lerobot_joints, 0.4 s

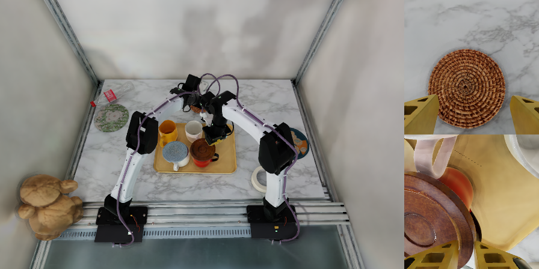R joints 37 110 98 -79 -10 8, 271 -69 124, -12 13 -98, 45 -88 -17, 13. L joints -29 142 124 -31 -1 1, 552 -14 71, 56 -31 -76, -50 -87 -1, 59. Camera -189 -13 951, 52 -1 -85, -1 -100 0
{"right_j1.pos": 37.4, "right_j2.pos": 110.5, "right_j3.pos": 97.5, "right_j4.pos": -78.6, "right_j5.pos": -9.7, "right_j6.pos": 8.5, "right_grip.pos": 14, "left_j1.pos": -29.4, "left_j2.pos": 142.2, "left_j3.pos": 124.0, "left_j4.pos": -31.2, "left_j5.pos": -0.7, "left_j6.pos": 0.9, "left_grip.pos": 64}

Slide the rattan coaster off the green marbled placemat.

{"right_j1.pos": 36.7, "right_j2.pos": 109.9, "right_j3.pos": 93.6, "right_j4.pos": -73.2, "right_j5.pos": -9.9, "right_j6.pos": 7.8, "right_grip.pos": 0, "left_j1.pos": -29.4, "left_j2.pos": 142.2, "left_j3.pos": 124.0, "left_j4.pos": -31.2, "left_j5.pos": -0.7, "left_j6.pos": 0.9, "left_grip.pos": 64}
